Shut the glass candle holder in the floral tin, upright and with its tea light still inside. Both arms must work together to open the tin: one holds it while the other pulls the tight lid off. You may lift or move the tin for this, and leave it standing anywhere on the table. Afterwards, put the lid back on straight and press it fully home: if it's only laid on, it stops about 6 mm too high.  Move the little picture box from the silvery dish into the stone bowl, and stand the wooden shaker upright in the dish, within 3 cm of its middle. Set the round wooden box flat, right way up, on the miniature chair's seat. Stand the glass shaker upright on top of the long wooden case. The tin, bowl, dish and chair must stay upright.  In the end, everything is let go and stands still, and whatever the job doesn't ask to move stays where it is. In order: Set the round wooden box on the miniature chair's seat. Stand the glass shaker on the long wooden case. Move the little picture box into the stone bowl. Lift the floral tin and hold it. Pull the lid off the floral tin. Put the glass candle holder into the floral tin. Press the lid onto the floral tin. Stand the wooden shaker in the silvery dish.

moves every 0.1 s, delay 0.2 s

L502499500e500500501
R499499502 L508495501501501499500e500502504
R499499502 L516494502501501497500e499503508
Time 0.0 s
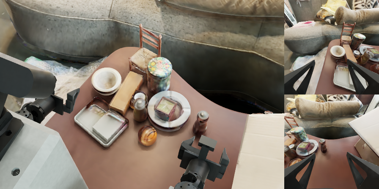C558 R547726349541537583590498457089e473716208 L436727403541535584590500456089e371717257

R499499502 L525491503501502496500e499505514
L532488504502503495500e498506518
L538485504502503495500e498507522
L542485502502504494500e497508526
L546485500501505494500e497508529
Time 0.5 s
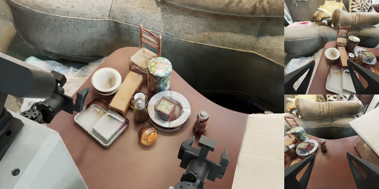C558 R547726349541537583590498457089e473716208 L446725403545533583588495454089e371718262

L548486498501505494500e496507532
L549487495500505495500e496507535
L550488492500505496500e496506537
L549490490499506497500e496505539
L546494488499506497500e495504540
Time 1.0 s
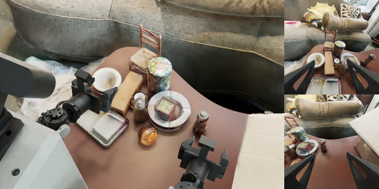C558 R547726349541537583590498457089e473716208 L471721399555529578584486447089e370722276

L542498486498505499500e494502541
L539503482498505501500e493501542
L535507481498506502500e493499542
L529511481498505503500e493497541
L521515483498504505500e493496541
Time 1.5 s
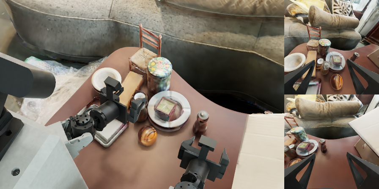C558 R547726349541537583590498457089e473716208 L493723389563533571577480440089e368723294

L517519482497504507500e492494540
L510521484498503508500e492493539
L505522487499502508500e492492537
L499524489499501509500e492491534
L495525491499501509500e492491531
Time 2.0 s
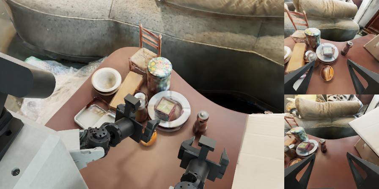C558 R547726349541537583590498457089e473716208 L503734377563544563575484436089e364721312

L492524493499501509500e493490528
L489522496500500508500e493491526
L488519498500499508500e494491523
L489516499500499507500e495492519
L491511501501500505500e496493515
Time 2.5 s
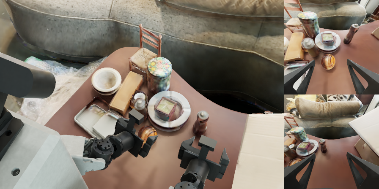C558 R547726349541537583590498457089e473716208 L500748370556556561576494435089e361717325

L493508501501500504500e496495511
L494504501e497497507
L498500501e499498503
L500498501
L501498500
